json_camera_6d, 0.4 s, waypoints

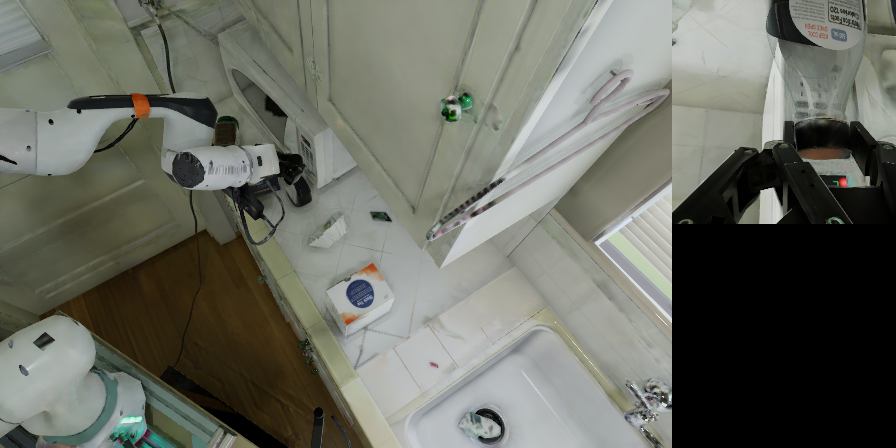R -107 -155 1093, 51 -15 85, -72 -62 31, 40. Camera 1084, 0 -45 -89
{"arm": {"position": [-0.107, -0.155, 1.093], "rotation": [-0.481, 0.768, 0.424, -0.716, -0.623, 0.315], "gripper": 0.040}}

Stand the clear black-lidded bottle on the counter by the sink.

{"arm": {"position": [-0.098, -0.161, 1.047], "rotation": [-0.484, 0.771, 0.414, -0.718, -0.620, 0.316], "gripper": 0.000}}
